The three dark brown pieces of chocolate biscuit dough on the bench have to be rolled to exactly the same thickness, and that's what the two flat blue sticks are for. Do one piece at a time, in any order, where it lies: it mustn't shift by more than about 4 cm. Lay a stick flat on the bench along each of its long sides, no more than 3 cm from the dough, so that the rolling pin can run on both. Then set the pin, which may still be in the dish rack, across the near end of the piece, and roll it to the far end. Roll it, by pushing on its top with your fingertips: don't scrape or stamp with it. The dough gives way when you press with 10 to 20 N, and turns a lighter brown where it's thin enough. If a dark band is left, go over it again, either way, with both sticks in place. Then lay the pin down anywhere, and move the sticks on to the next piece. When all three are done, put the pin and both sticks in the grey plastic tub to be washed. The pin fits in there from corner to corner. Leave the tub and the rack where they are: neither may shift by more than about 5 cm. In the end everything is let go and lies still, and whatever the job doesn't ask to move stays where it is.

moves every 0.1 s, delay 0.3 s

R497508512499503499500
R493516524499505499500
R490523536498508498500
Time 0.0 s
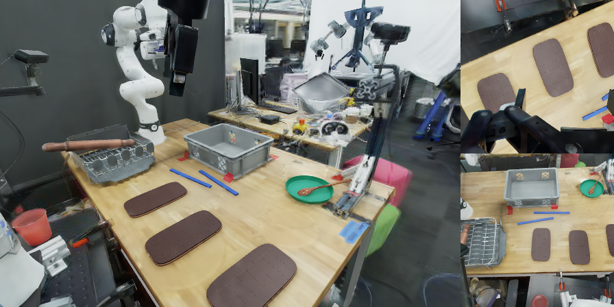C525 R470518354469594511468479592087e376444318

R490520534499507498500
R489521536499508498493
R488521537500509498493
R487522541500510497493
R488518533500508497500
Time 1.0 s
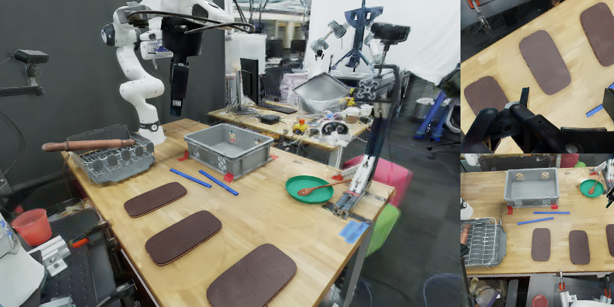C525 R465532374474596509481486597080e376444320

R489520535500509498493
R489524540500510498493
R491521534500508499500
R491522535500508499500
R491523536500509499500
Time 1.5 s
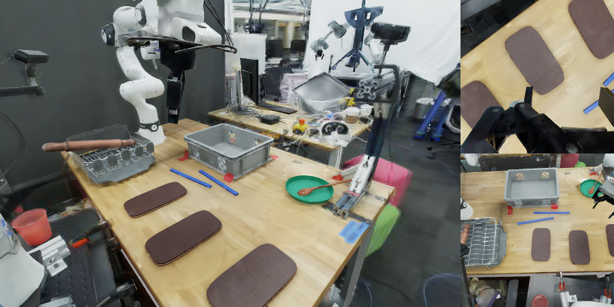C525 R461540386478597509490488599073e376443322

R490525540500510498500
R491521534500508499500
R491522535500508499493
R491522536500509499493
R491525540499510498494
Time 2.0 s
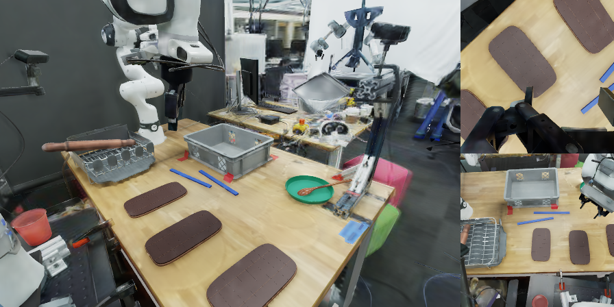C525 R458549398481598509499490600073e379443326

R491521534500508499500
R490522535500508499500
R491523536500509499500
R491525540499510498500
R492521534500508499500
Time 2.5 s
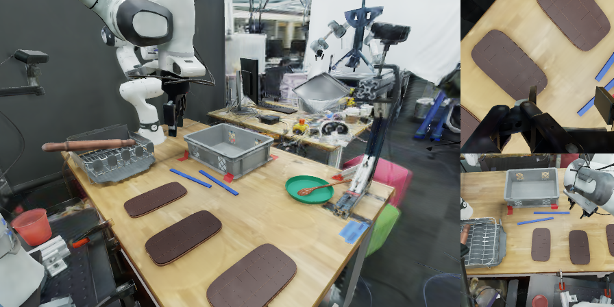C525 R454557410484598508507493599065e383444332

R492522535499508499493
R494522537499509499493
R494524541499510498494
R496520536499507498500
R497522536498507498500
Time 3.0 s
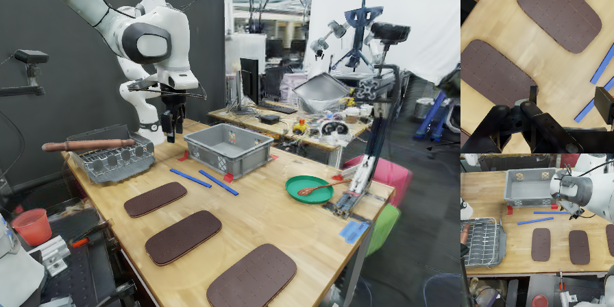C525 R450567421486599508518494598058e388445339

R498523537498507497500
R498525541498508497500
R498521535498506497500
R497523536498507497493
R498524537498507497493
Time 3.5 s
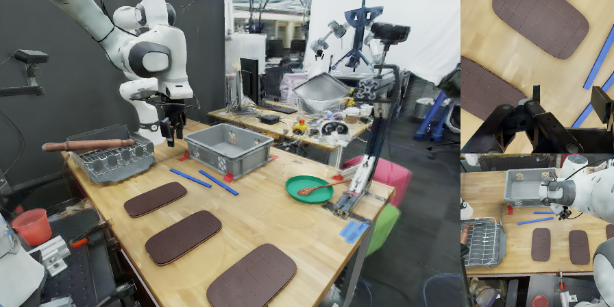C525 R446576433489599508528496596059e394448347

R497526541498508497494
R498521535498506497500
R497523537498507497500
R498525539498507497500
R497527542498508497500
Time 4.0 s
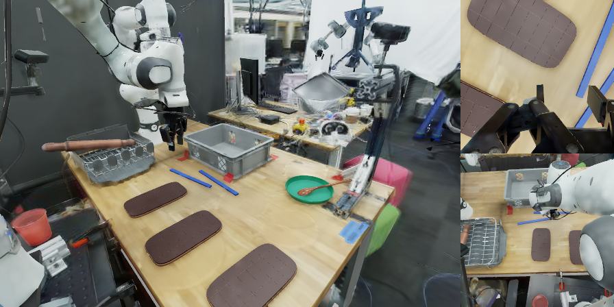C525 R443585445491599506536498593052e399453356

R499523535499507497500
R500525536498507497493
R501526537498507496493
R500527541498508496494
R501522535499506496500
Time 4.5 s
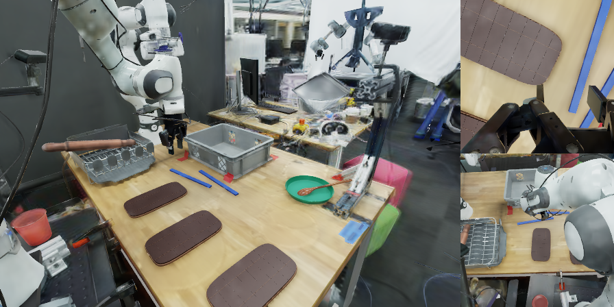C525 R439594456493600504544499590051e403460367

R500525536498507496500
R501526537498507496500
R500528541498508496500
R501523535498506496500
R501524533498506496494
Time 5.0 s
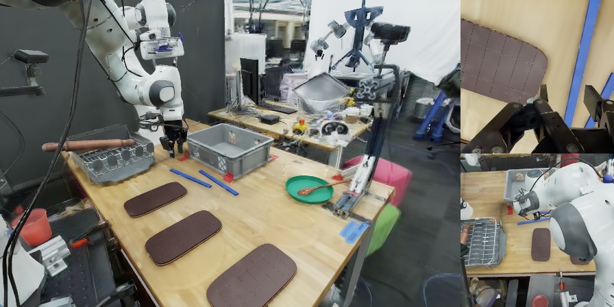C525 R436603466494600503551501586045e404467376

R502523529498506496494
R503520527497505496494
R503518524497504496500
R504514521497504497500
R505509516498503497500
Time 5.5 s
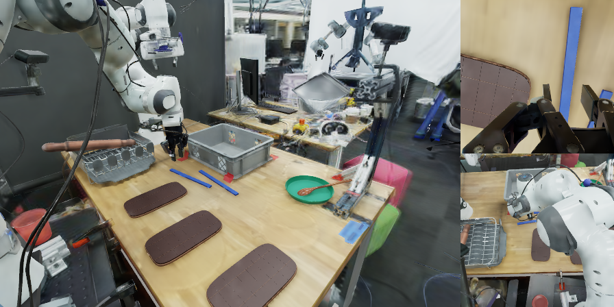C525 R433613477497600502558501581039e404478386

R506508511498502497500
R506507507498501497500
R506507505498501497500
R505507505498501497500
R505508505499501497500
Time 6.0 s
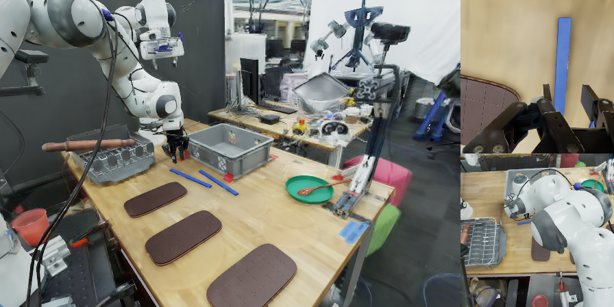C525 R433618482497600501561501580039e404484390

R505508505
R505505505
R506503506
R506500506
R506499506
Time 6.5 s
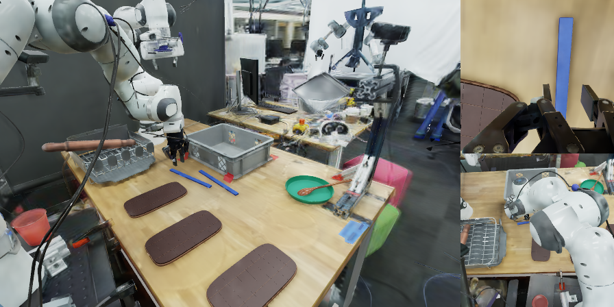C525 R432621482497600500561502579039e404486392

R506499506
R506499505
R504499505
R503500503
R502500502
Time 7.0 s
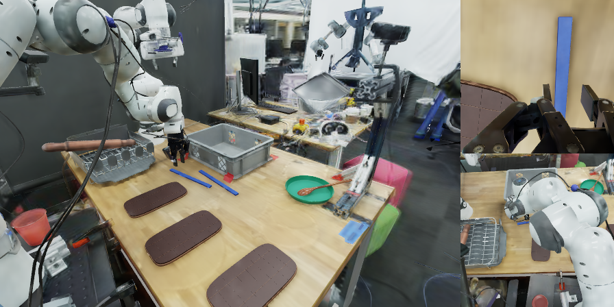C525 R433622483498600500561501579039e404487392

R501501500
hold
hold
hold
hold
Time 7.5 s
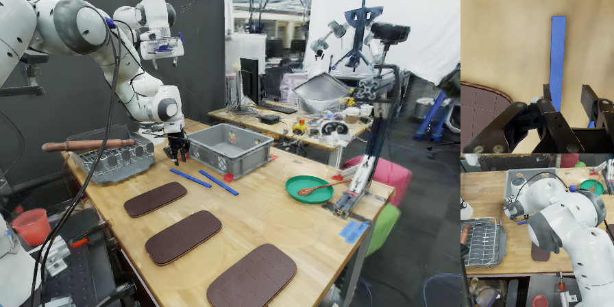C525 R434622484500600500561500579039e403488393

hold
R500510498
R500520497
R500520497
R501524499
R501523501
R501521502
R501516503
R501512503
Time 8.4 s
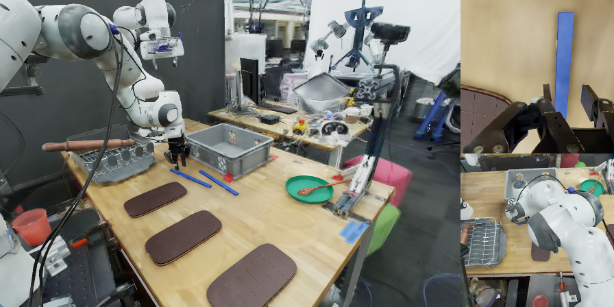C525 R434628482500600499562501579039e404491394

R501510503
R501508503
R501508503
R501508503
R501508503
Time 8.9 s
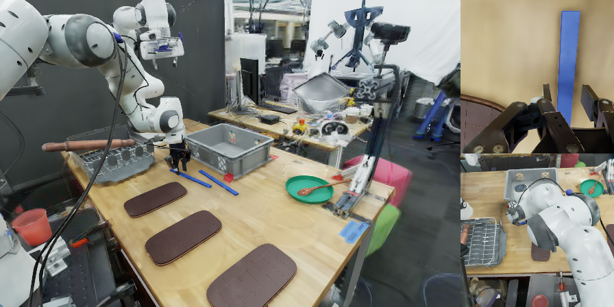C525 R434633482500600499562501579039e404494396

R501508502
R501507502
R501506502
R501506502
R500505502
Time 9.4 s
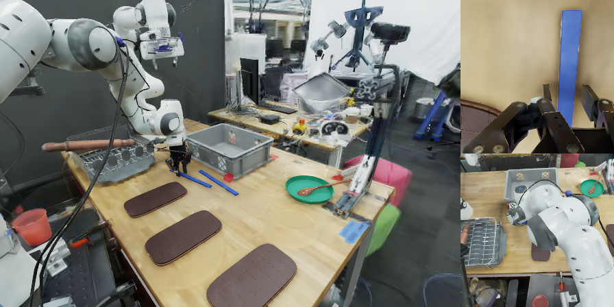C525 R434636482500600499562501579039e405496396

R500504502
R500504502
R500504502
R500504501
R500504501
R500504500
R500504500
R500504500
R500504500
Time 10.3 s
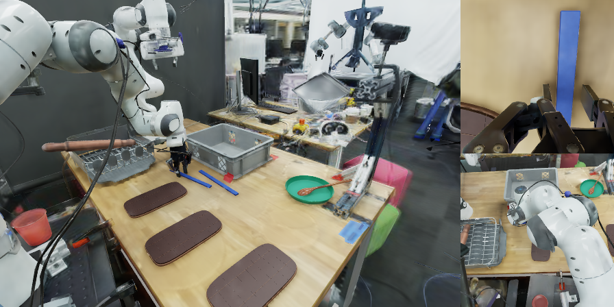C525 R434636483500600499562500579039e404497397

R500504500
R500504500
R500504500
R500502500
R500500500
R500500500500499501461
R500500500500499501461
R500500500500499501463
R499501498500499501478
R499501498500499501482
R499501498500499501482
R499501498500499501482
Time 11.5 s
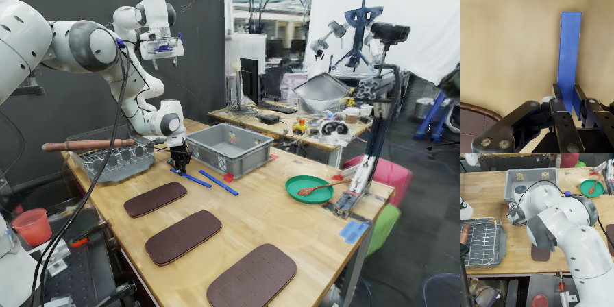C525 R434636483500600500561500579018e404497397

R499501498
R499501498
R499501498
R499501498
R499501498
R499501498
R499498498
R499494498
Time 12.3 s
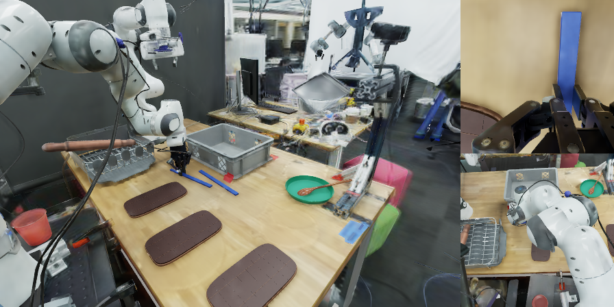C525 R434636483500600500561500580018e404497397

R499484498
R499474498
R504460488499499500490
R508446478499497500490
R513447465499494500490
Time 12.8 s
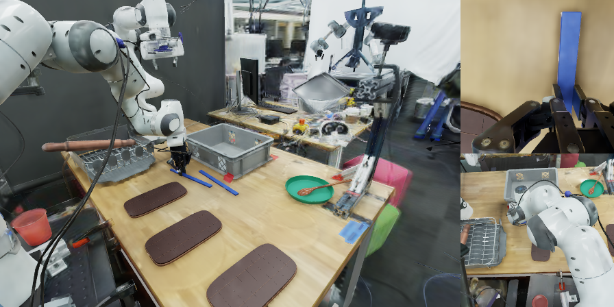C525 R434636483500600500560500580018e405495396

R515453453499492501490
R515463446499491501490
R509471456499493501490
R507476458500493500490
R507477460501492500490
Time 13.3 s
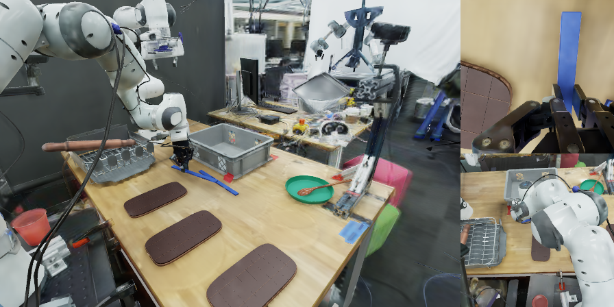C525 R440628476500600499554500584018e406489392

R509476457501491500490
R507476464501493500490
R509475463501493499490
R510475461501492499490
R512475457501490499490
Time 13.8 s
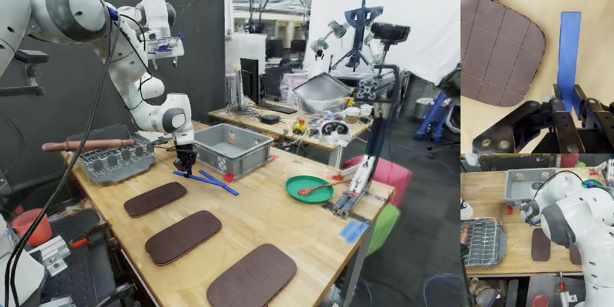C525 R447626459499600498544502590018e410480385

R509476464501492499490
R510476463501492499490
R511477462501491498490
R512478458501489498490
R509478465501491498490
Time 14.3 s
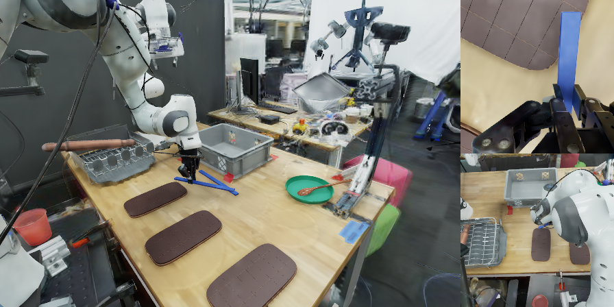C525 R454625446498600499535502594018e414475378

R510478463501491498490
R511478462501491498490
R513478458500490498490
R510479466500492498490
R511479465500491498490
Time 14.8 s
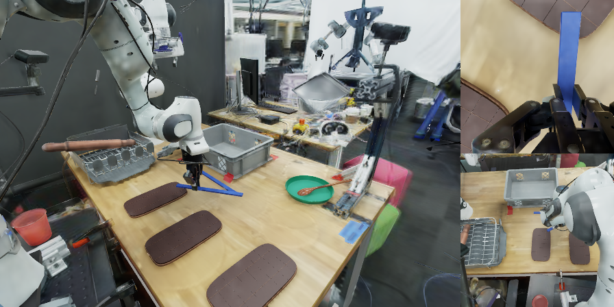C525 R459624434498600499525501597018e417472373

R511480464501490498490
R513480459501489498490
R510481466501491498490
R511481464501491498490
R511481464500491498490
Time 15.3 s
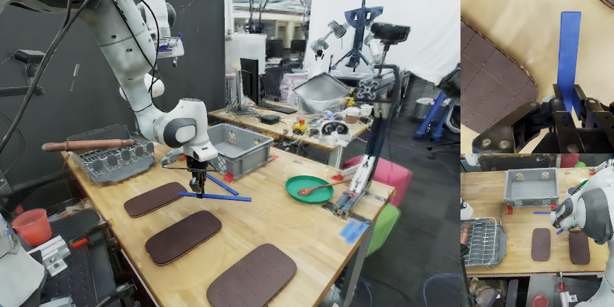C525 R466624419498600499513501599018e421469366

R513481460500489497490
R510481468500492497490
R511481466501491497490
R512482464500491498490
R514483460500489498490
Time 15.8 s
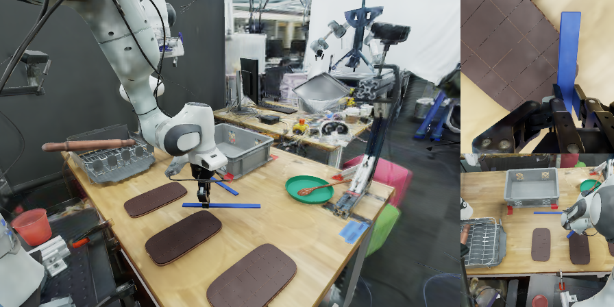C525 R473624405498600499502501600018e424468359

R511482468500491498490
R512483467501491498490
R512483466501491498490
R514484462500489498490
R511484468500491497490
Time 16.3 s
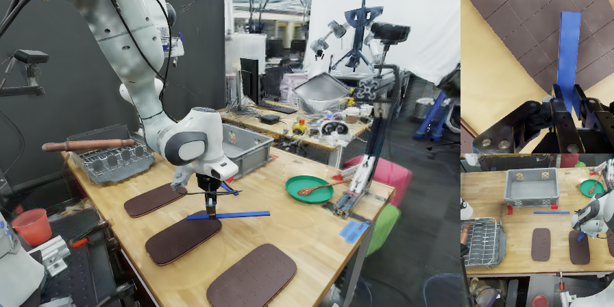C525 R479625391498600499491501600018e427467352

R512484467500491497490
R513485467500491497490
R515486463500489498490
R512486470500491498490
R513487468500491498490
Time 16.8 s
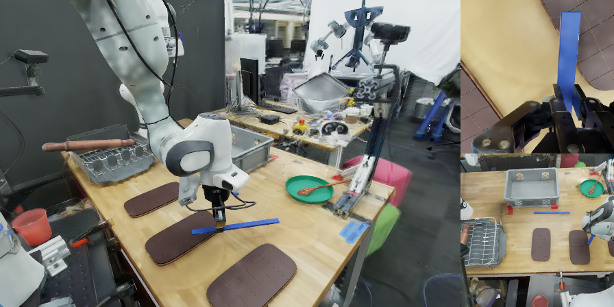C525 R485625379498600500481500598018e430467346

R514489467500491498490
R516491464500490498490
R513491471500492498490
R515493470500491498490
R518495470500490498490
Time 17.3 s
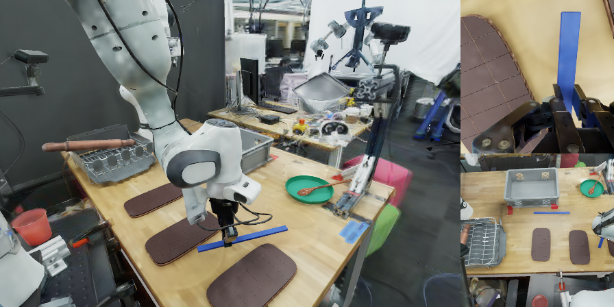C525 R490625365498600500470500595018e433467339

R521497466500489498490
R520497474500492498490
R522499472500492498490
R524499471499491498490
R526500467499489498490
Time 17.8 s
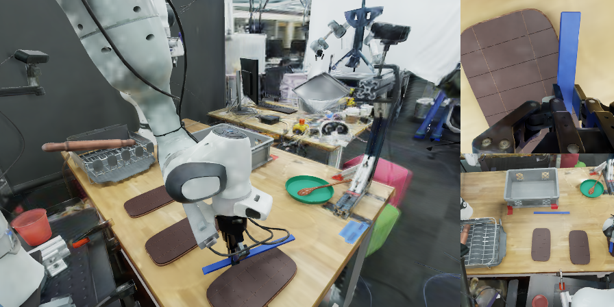C525 R495626351499600500459499591018e435467332

R522498473499491499490
R523499470499491499490
R523499470499491499490
R523499469499491500490
R521498471499492500490
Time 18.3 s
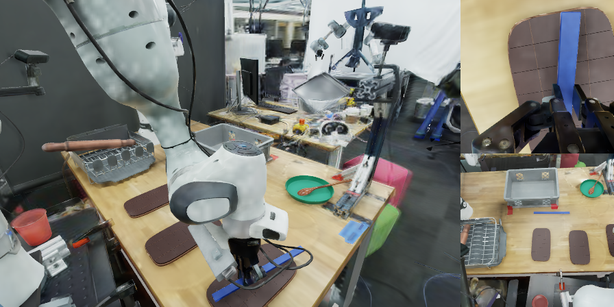C525 R502628337500600500449499586018e438471324

R519497476499493500490
R517496481499494500490
R514495486499494500490
R513494489499495500490
R511493491499496500490
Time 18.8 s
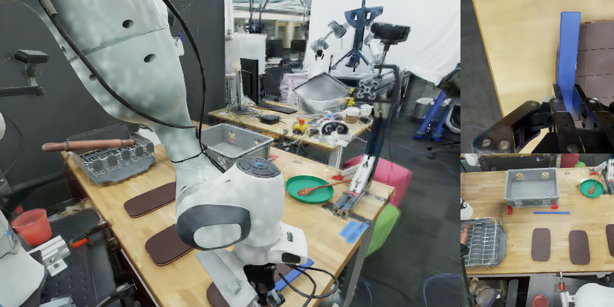C525 R507631327500600501442499581018e440474318

R510493492498497500490
R510493492498497501490
R510492492498497501490
R510492492498497500490
R509492494
